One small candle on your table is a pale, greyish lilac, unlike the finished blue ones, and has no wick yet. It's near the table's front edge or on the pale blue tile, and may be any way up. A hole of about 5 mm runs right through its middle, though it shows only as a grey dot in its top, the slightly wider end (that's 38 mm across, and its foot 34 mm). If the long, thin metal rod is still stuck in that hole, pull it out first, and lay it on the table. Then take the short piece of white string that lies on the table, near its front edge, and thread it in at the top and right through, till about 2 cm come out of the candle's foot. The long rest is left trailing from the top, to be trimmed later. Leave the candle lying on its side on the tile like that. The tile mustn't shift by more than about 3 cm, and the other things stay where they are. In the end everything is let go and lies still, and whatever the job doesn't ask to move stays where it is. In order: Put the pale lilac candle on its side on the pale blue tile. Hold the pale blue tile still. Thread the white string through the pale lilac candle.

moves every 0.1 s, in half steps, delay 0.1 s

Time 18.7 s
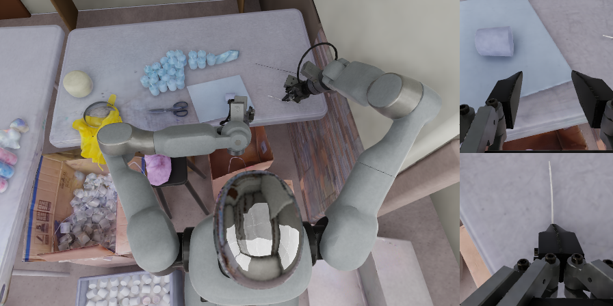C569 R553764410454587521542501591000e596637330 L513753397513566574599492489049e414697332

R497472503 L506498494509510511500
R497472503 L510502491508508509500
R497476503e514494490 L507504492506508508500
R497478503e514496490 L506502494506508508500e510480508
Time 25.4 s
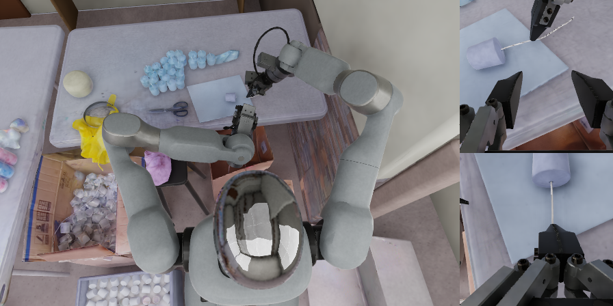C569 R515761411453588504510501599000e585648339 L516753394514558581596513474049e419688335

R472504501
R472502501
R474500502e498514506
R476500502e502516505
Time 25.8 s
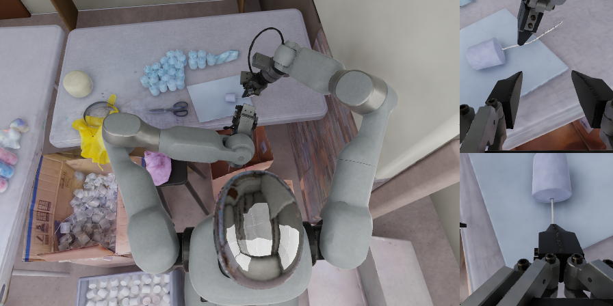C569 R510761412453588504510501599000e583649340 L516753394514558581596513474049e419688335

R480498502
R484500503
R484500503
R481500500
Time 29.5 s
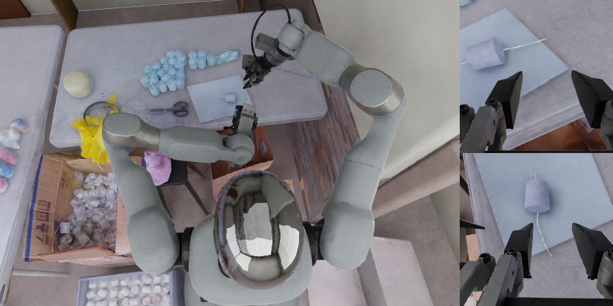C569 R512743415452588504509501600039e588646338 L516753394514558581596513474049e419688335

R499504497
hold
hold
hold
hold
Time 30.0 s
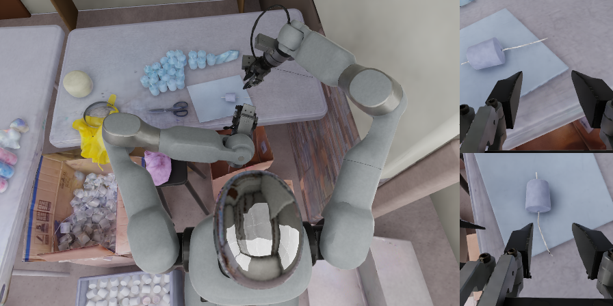C569 R512743415452588504509501600039e588646338 L516753394514558581596513474049e419688335

hold
hold
hold
hold
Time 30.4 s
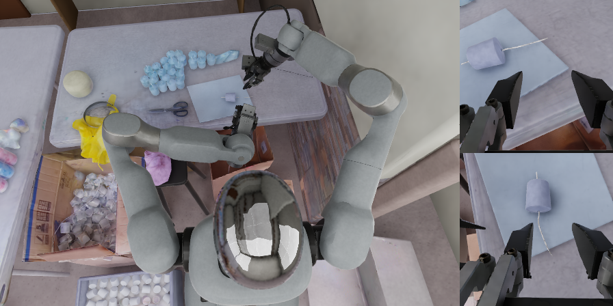C569 R512743415452588504509501600039e588646338 L516753394514558581596513474049e419688335

hold
hold
hold
hold
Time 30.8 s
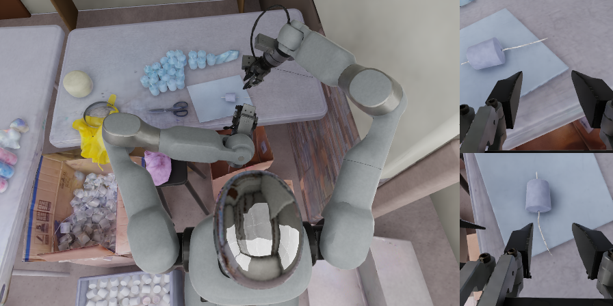C569 R512743415452588504509501600039e588646338 L516753394514558581596513474049e419688335

done
